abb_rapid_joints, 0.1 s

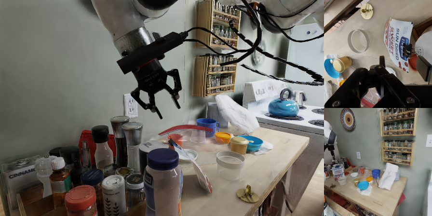R joints 19 39 43 -73 -26 76 91, 414 420 251, -22 -39 -89, 45 77 -45, 52. Camera 52 770 368, 73 -65 -21, -67 -74 -1
MoveAbsJ [18.8,38.8,43.2,-73.2,-26.2,75.9,90.8], vmax, fine, tool0;
g_MoveTo 51.9;

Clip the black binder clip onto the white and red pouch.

MoveAbsJ [17.4,36.9,43.6,-76.1,-25.9,77.6,89.1], vmax, fine, tool0;
g_MoveTo 52.3;
